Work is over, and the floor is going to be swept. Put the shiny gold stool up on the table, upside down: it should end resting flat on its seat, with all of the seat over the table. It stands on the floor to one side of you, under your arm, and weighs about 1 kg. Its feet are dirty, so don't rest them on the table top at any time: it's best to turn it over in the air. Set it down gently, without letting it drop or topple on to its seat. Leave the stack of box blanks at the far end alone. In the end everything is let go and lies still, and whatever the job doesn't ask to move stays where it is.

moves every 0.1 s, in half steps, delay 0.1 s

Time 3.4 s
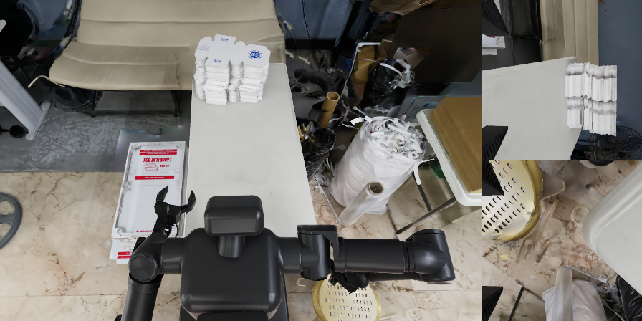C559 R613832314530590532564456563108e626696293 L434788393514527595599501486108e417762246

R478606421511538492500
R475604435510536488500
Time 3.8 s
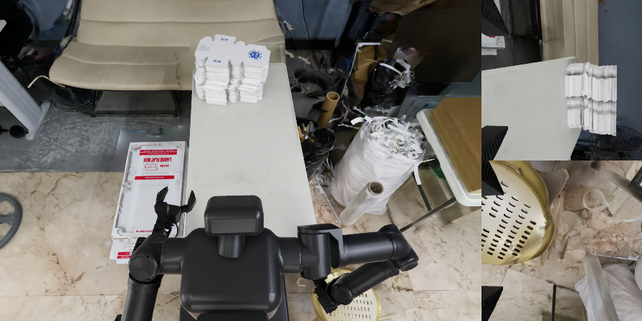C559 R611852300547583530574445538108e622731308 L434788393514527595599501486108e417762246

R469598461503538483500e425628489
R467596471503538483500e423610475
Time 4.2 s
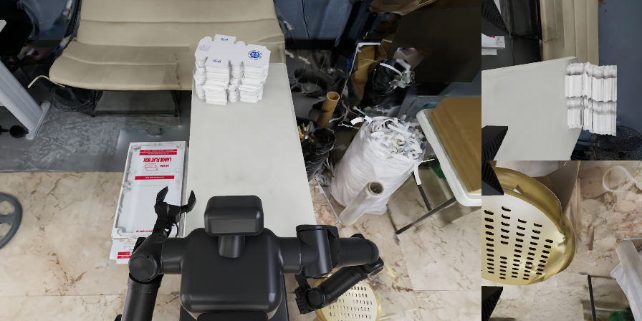C559 R606871293564575515574434516108e607756307 L434788393514527595599501486108e417762246

R475574486501530484500
R482558491500524488500
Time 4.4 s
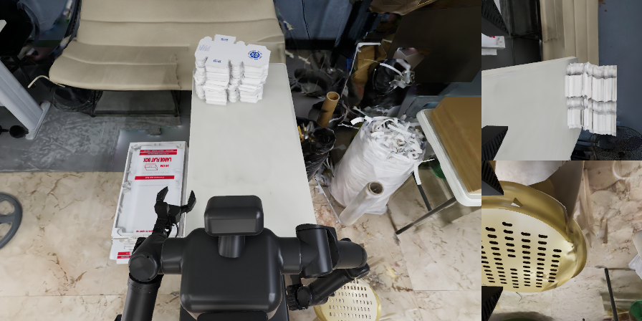C559 R604879291570571507570429507108e599764306 L434788393514527595599501486108e417762246

R482546491500520490500
R491530495501514492500
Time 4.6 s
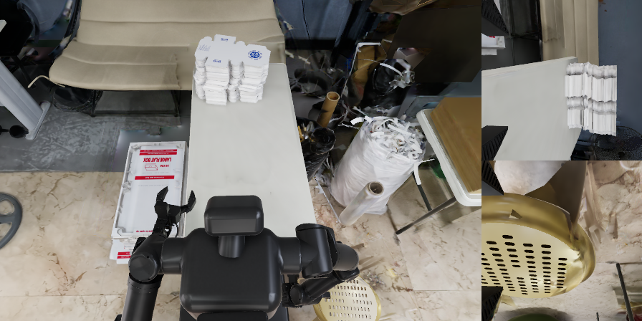C559 R602885289573568501568427501108e592769305 L434788393514527595599501486108e417762246

R493522497499510496500
R498510498
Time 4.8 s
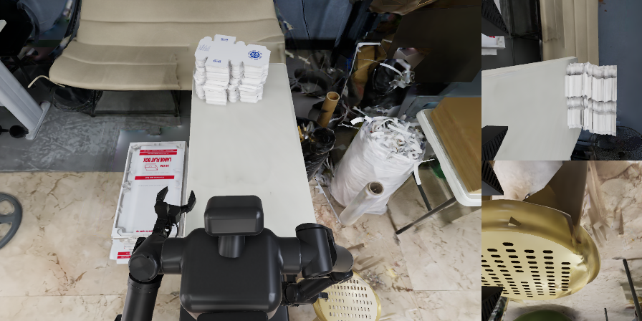C559 R601888289575566498566425498108e588771304 L434788393514527595599501486108e417762246

hold
hold
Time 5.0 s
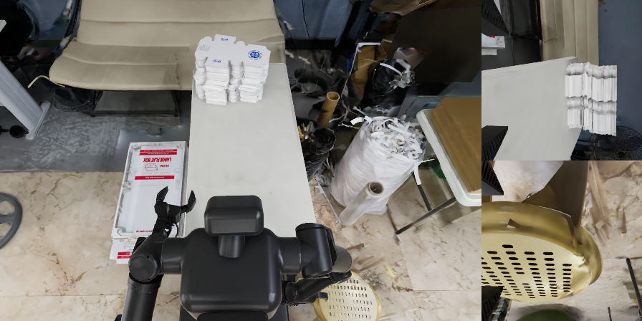C559 R601888289575566497566425497108e587772304 L434788393514527595599501486108e417762246

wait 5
R510518498500502500500
R520534497500506500500
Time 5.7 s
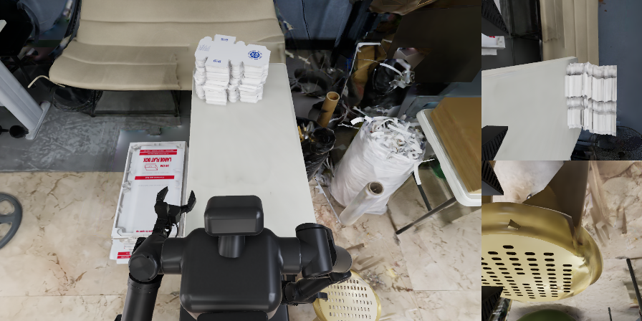C559 R601889289575566496566425497108e587772304 L434788393514527595599501486108e417762246

R534542496500508498500
R544546496500508498500
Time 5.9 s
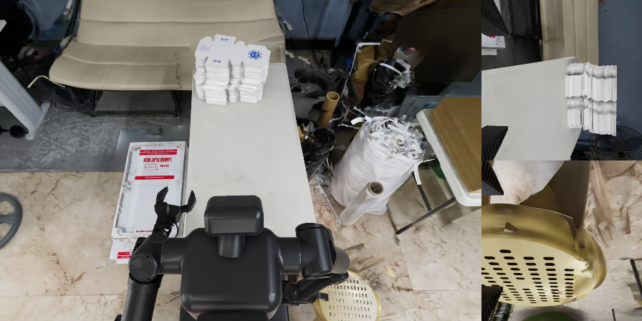C559 R603893288575566494566425496108e584773303 L434788393514527595599501486108e417762246

R544538496
R540528497
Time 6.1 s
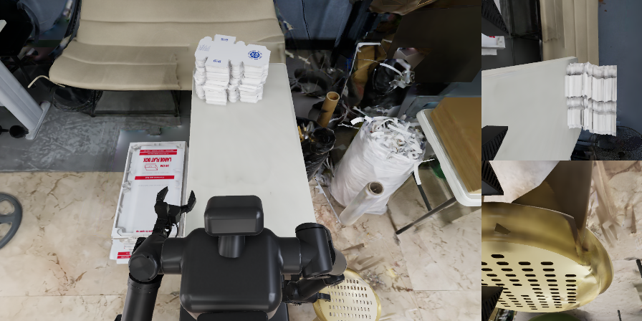C559 R608898288575566492566425494108e581775302 L434788393514527595599501486108e417762246

R530518495
R524514496
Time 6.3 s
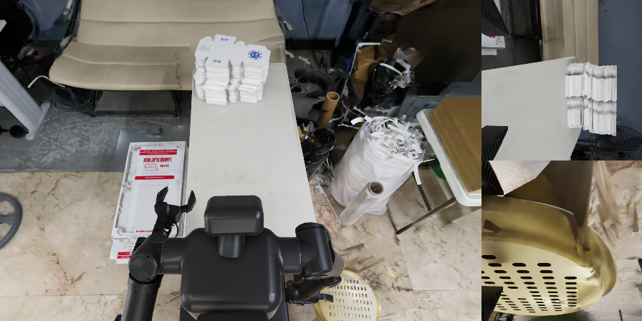C559 R611900288575566492565425494108e579776300 L434788393514527595599501486108e417762246

R516510497
R512506500
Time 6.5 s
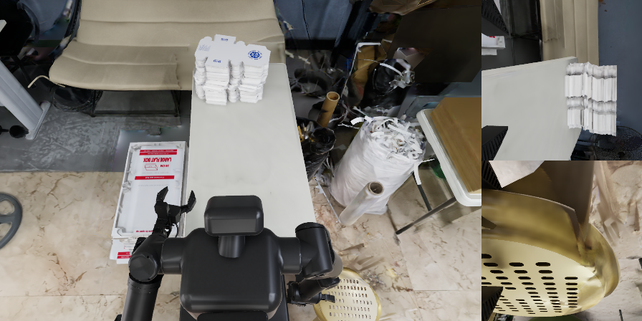C559 R613901287575566492565424494108e577776300 L434788393514527595599501486108e417762246

R506502501
hold
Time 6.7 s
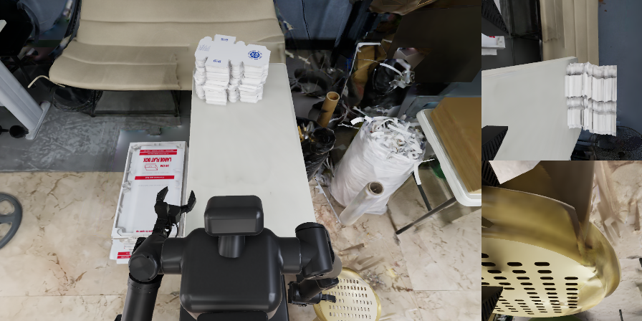C559 R614902287575565492565424494108e577777299 L434788393514527595599501486108e417762246

hold
hold
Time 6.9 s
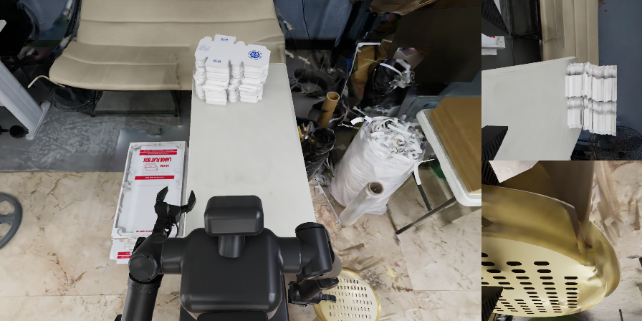C559 R615902287575565492565424494108e577777299 L434788393514527595599501486108e417762246

R498502500500500502460
R498502500500500500460
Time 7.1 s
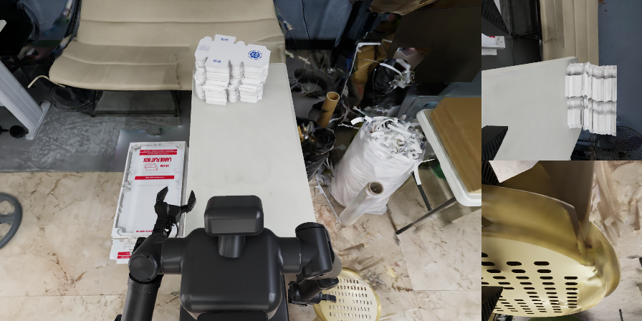C559 R614902287575565492565424494106e577777299 L434788393514527595599501486108e417762246

R500500500502500500460
R502500500502500500460
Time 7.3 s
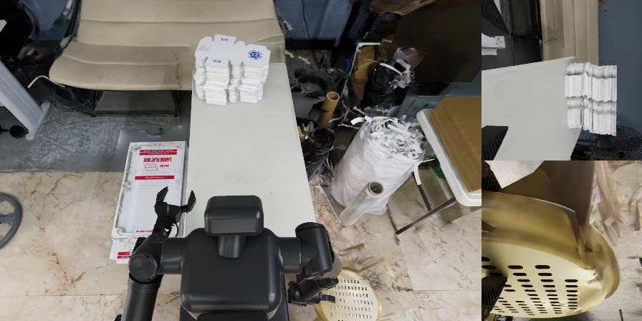C559 R614902287575565492565424494090e576777299 L434788393514527595599501486108e417762246

R498504498500500502460
R498504498498500502460
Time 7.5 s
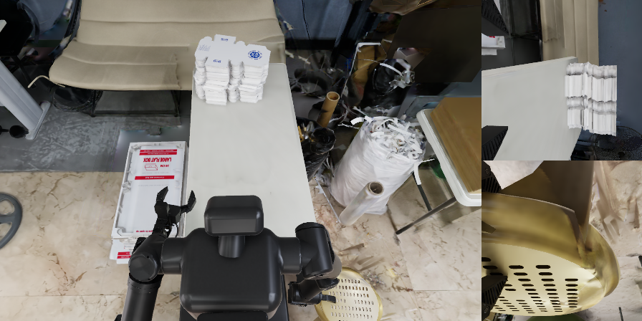C559 R615902287576565492564424493089e576777299 L434788393514527595599501486108e417762246

R498504500500500502460
R512490498 L513498502499502496500
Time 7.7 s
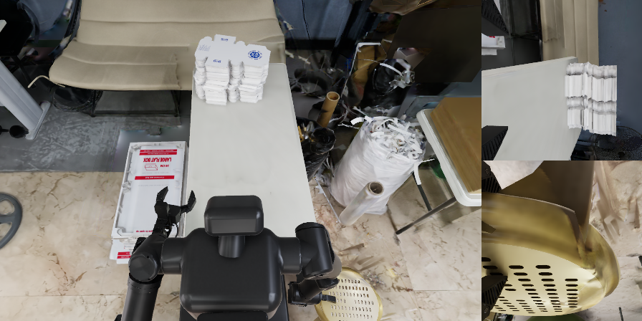C559 R615902287576565492564424494089e577777299 L434788393514527595599501486108e417762246

R524478498500500500490 L523496502499504492500
R544460495499500496490 L539492505498508488500e464500514
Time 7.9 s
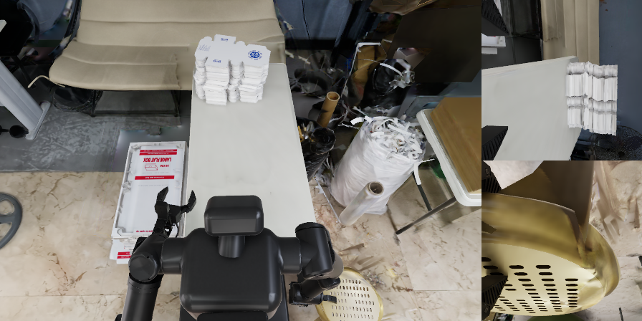C559 R616900287576565492564424493087e579776299 L435788393515527595599500485108e416762246

R556452496499500494460 L550492506496510487500e455500520
R578442495499500492460 L566490505495514485500
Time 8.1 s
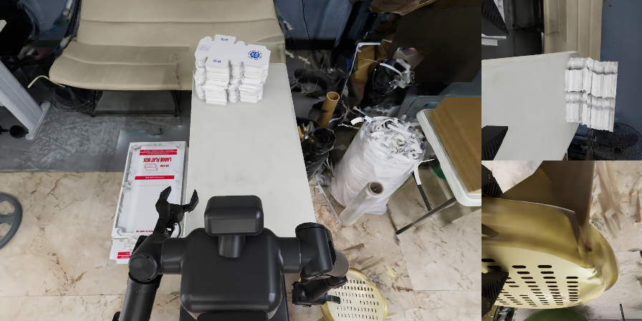C559 R621896286577563492563423494079e585773300 L439787393518527594598495483108e414763247

R592440494498500490460 L576488503494512479500
R604444492498498490460 L580486503492514479500
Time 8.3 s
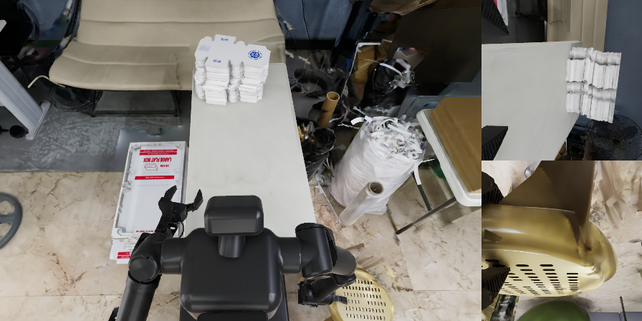C559 R629890285579561491561421494067e592769301 L446787394524528593597488478108e412764249

R608452490500498490460e550462485 L580484503492514479500e486516527
R608460490501500492460e539468481 L577480501494512479500e483516529
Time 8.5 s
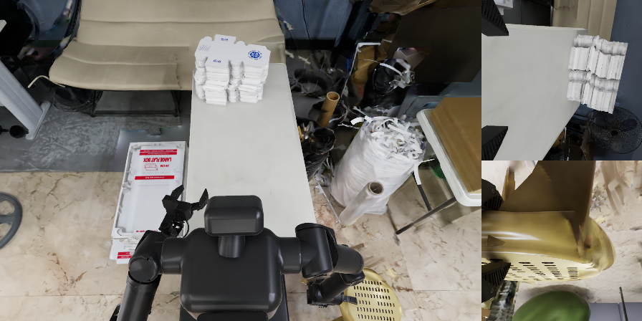C559 R640884285581558492557418495056e598765301 L454786394531529591595480475108e412765252

R611464485498502490460 L579484497494514479500
R613468485498500490460 L580484494492514479500
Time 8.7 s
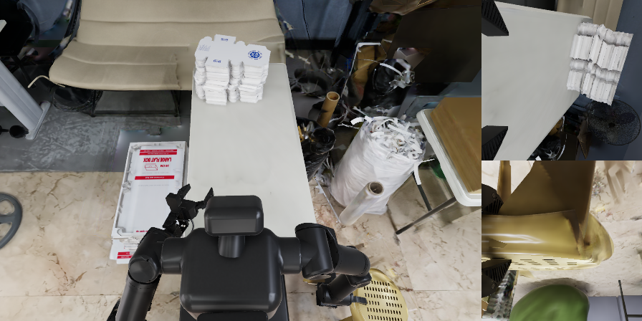C559 R651881284583555492555416495048e601762299 L461784394537528589592472471108e411767254

R613470485498500490460 L578482495492512479500
R611466485499500492460 L578476495492512479500
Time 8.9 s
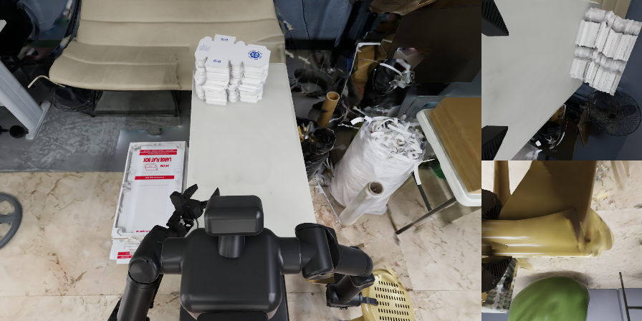C559 R663877282585552491552415495040e603761298 L469783393543528586588465468108e412769256

R609460487499500492463 L576478493490512477500e500520533
R598434493499502492467 L574474491490512479500e494518536
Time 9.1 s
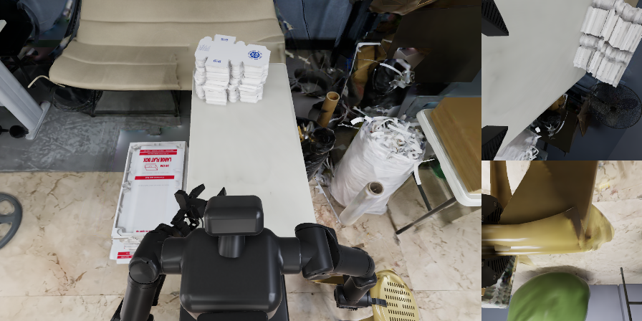C559 R673875281586551491551414495032e605759297 L477781392548528583583456466108e414771259

R592408503500502490470 L573478489491514481500
R573390512500504490476e572404508 L575474489490514479500
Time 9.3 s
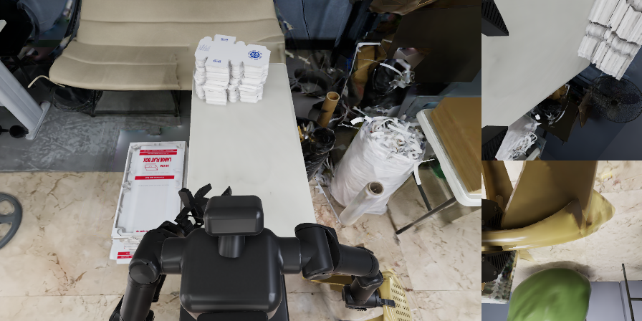C559 R681869280586550490550413495021e609755298 L484779391554527580578449464108e414773262

R562378520500506490483e571392510 L572472492490512479500
R560364518501510492484 L569472490490512479500e506518537
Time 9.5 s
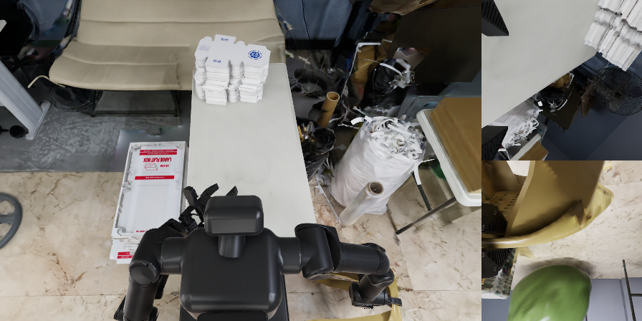C559 R684863281586549490549413495017e613749298 L490777390558526577574444463108e415775264

R543372515499510496485 L569470488488512480500e499518543
R532378521500510500485 L569472488489514484500
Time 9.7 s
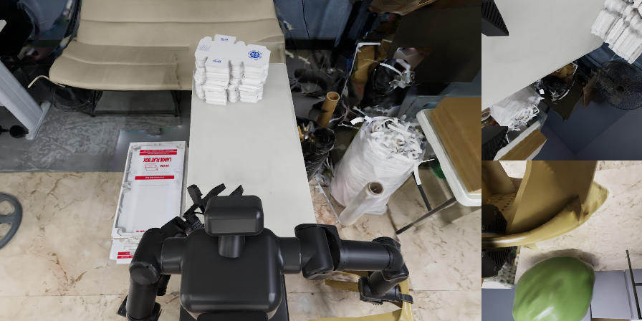C559 R691847283587547486547412493016e621734300 L498773389564524573566435462108e417777268

R531374525502512502485 L569468488489514482500
R530370523503514506490 L567464488489514482500
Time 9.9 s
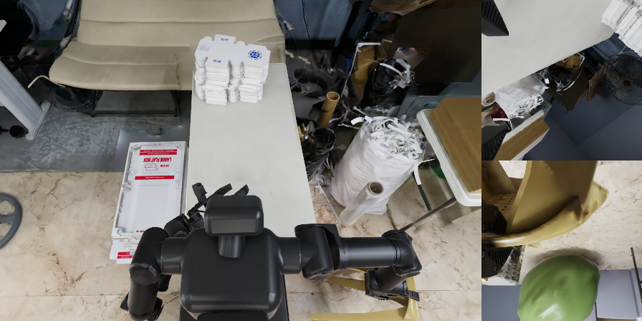C559 R692839284586548483548412492016e625725302 L504771388568523569562431462108e418778271

R526372522503516508490 L567464487489514482500e504514548
R522370521503516508490 L565462487489514482500e495514556
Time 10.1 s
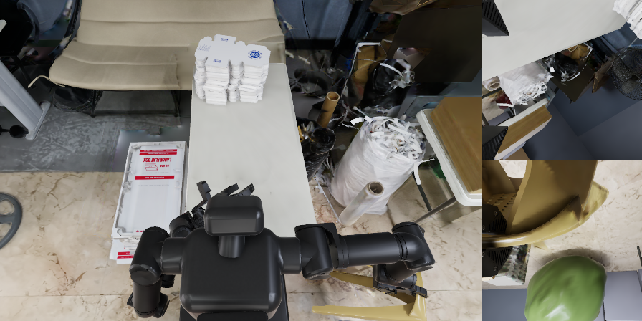C559 R694825287582552478551415488016e627707304 L512766386574521564553424463108e422781276

R520370521506514509490 L564466485487516484500
R516368520506510509490 L564460485487516484500
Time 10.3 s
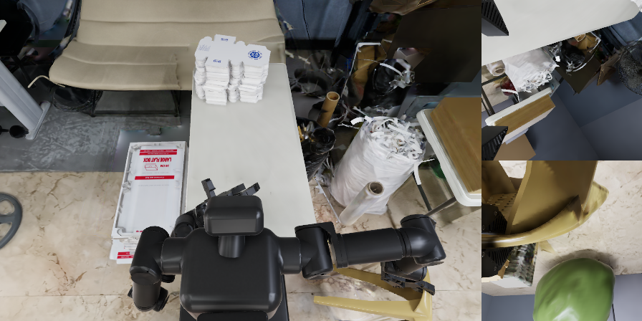C559 R695816288580555475553417485016e627697304 L517764385577519560548420463108e421781280

R513366516506506509490e456366514 L564456485487514484500e513510553
R510368512506506511490e443370512 L562456483487514486500e504508558
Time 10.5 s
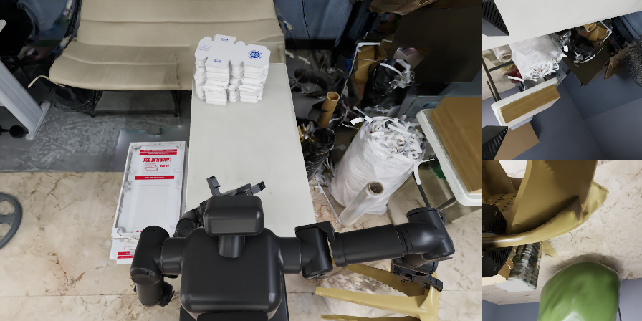C559 R696805290575560473557420481016e624684304 L523760383582517555541416465108e425783284

R508366509506504511490 L563460479488516488500
R507364505506504511490 L561456479487516486500
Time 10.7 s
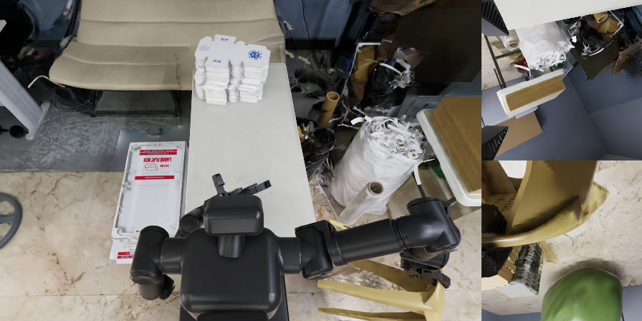C559 R695790291570566473562425477016e617668306 L531754381586515549534411468108e426784291

R505366505506506511490 L561452477485518484500e518502556
R505366505506506511490 L559452478485518486500e509500563
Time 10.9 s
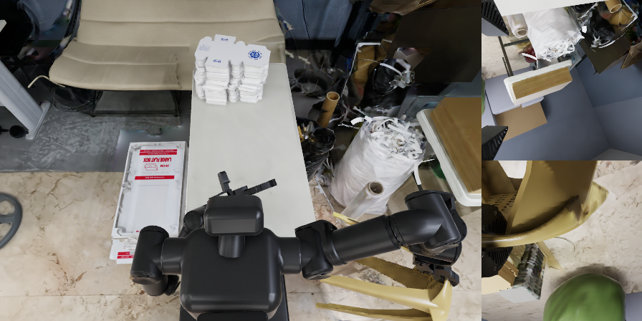C559 R695781292566570474566429475016e612660305 L535751380588514545529409470108e429784294

R504366510508506511490 L557456478486516490500
R506364509508506509490 L556452474484516489500
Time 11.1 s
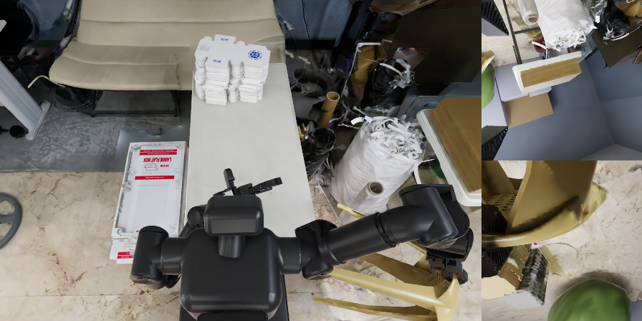C559 R693767292559576473571435471016e602649305 L542745377592511537521405475108e431784301

R510362509507506507490 L554448474484518489500e522494557
R510374509505506505490e441462490 L547452478486516490500e509490561
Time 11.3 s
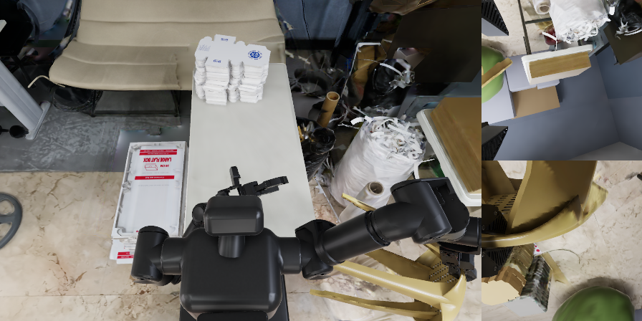C559 R692756293554580474573440468016e595643305 L548740374595509531515403480108e435784305

R509386507505506503490e454472490 L541460479489512494500
R507406507507504503490 L533466480489510494500
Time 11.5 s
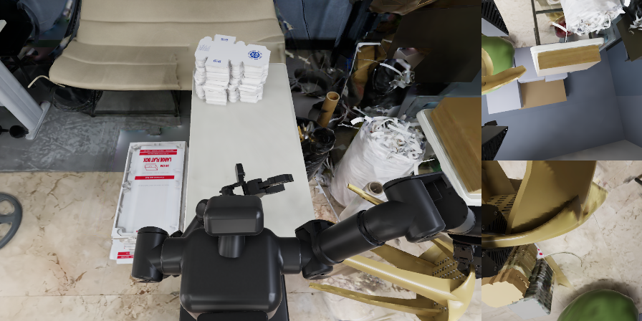C559 R691745293550583474575444465016e589640304 L552735372596507525512402484108e436783311

R509418507504502501490 L528468483491510493500e501490542
R509434503502502502490 L521478490493506497500e484488547
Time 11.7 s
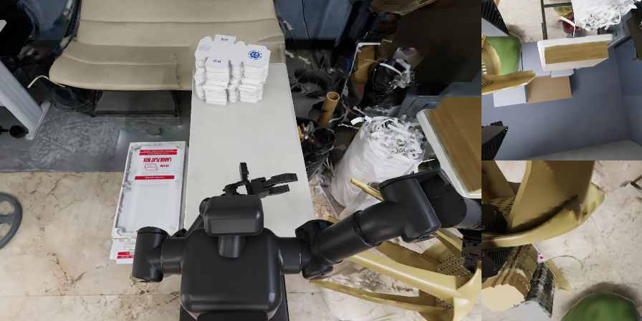C559 R691737294548584476576446463016e586638304 L555732370597506522508401488108e438783313

R509444503502502500490 L516484489496506499500
R509458503 L512488488498506498500
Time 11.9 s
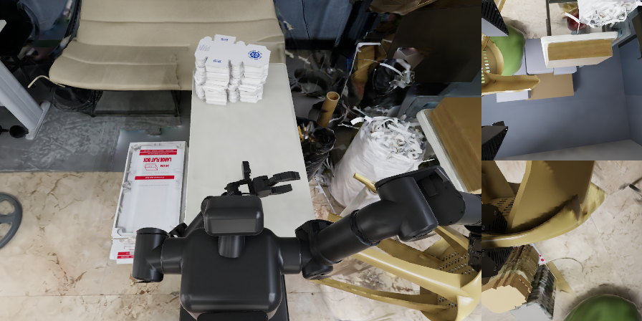C559 R691734294546585476576448462016e585637304 L556730370598505520507401490108e437782317

R510466500500502498490 L509492494e483490531
R508478499e501500492 L506496497e480492528
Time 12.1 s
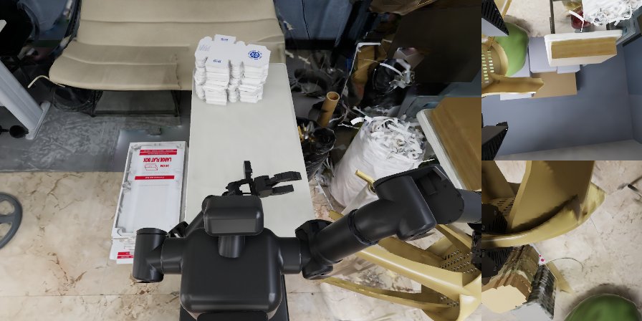C559 R691730295545586476576449461016e584637304 L558728369598504518506401491108e437781319

R510484498e500500488 L501500496
R508490501
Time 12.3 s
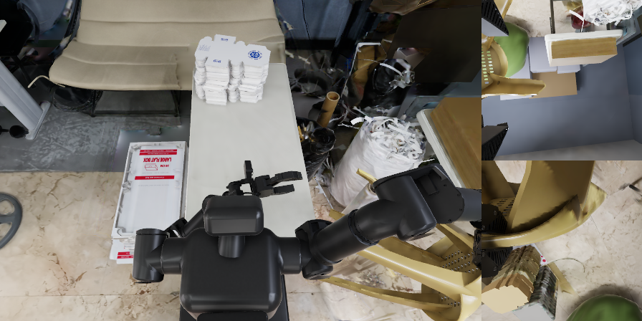C559 R691729294545586475576449460016e584637304 L558728369598505518506401491108e435780322

R509490503
R508488501
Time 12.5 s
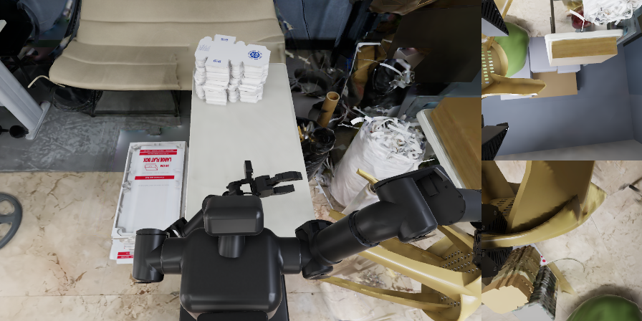C559 R691729294545586476576449460016e584637303 L558728369598505518506401491108e435780322

R508488501
R506490499
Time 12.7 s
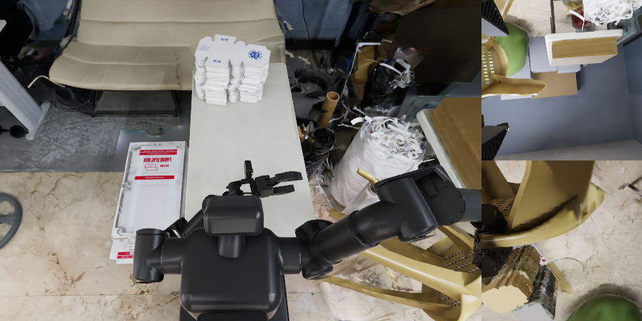C559 R691729295545586476576449460016e584637303 L558728368598505518506401491108e435780322

R504494499
R502496500
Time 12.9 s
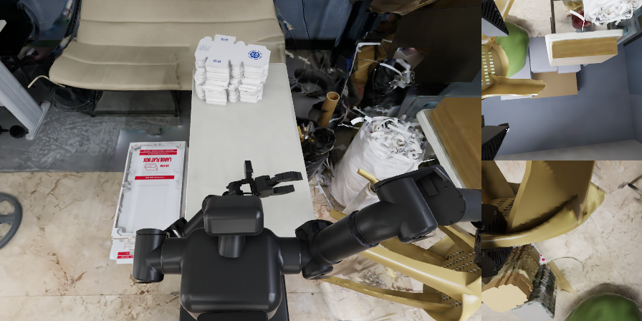C559 R691728295545586476576449460016e584637303 L558728368598505518506401491108e435780322

hold
hold
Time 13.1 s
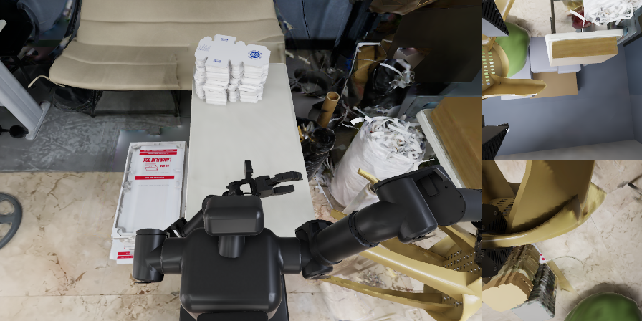C559 R692728294546586476576448460016e584637303 L558728368598505518506401491108e435780322

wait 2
R493500507500502500490 L500500500498500500480
R484502513500506500490 L500500500498500500480
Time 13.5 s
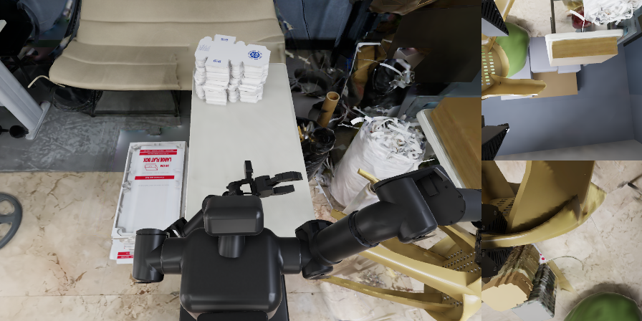C559 R692728294546586476576448460016e584637303 L558728368598505518506401491108e435780322

R472506525500510500490 L502500502500500500483e478488528
R465510530498514500490 L505500505498500500492e474484539
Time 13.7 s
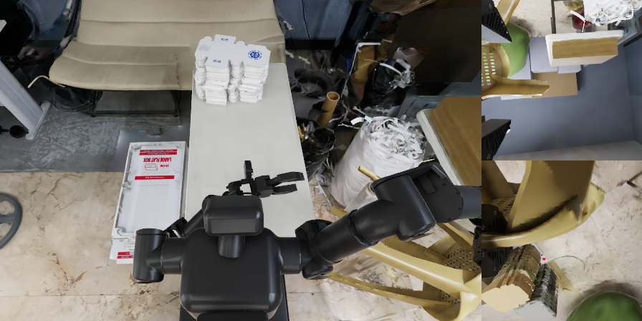C559 R690727296546585475574448458016e583637305 L558728368598505518506401492093e434780323

R454510538498516502490 L512500508499500504500
R449510543498518502490e488500535 L516498511
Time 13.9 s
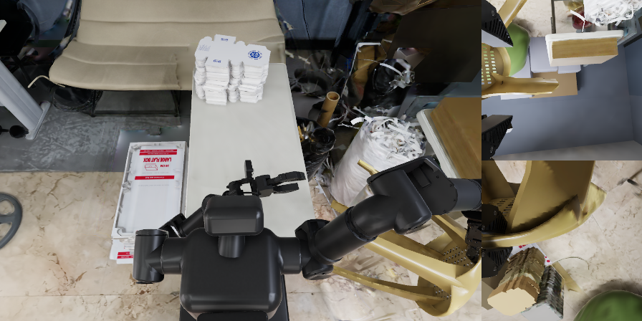C559 R686728299544585472571448453016e582636308 L559728369598505518507401492089e432778326

R442510551498522500490e486502539 L523496518497498505500e502478546
R437512558500524500490 L526498522495498507500e504470558
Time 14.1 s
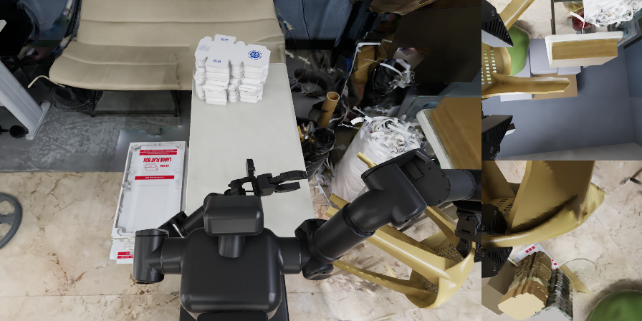C559 R680729303541585468568448448016e580637313 L560727370598506518508401493089e433777329

R436510562500524500490 L534498523498498511500
R436508556498524500490 L541500527496498511500
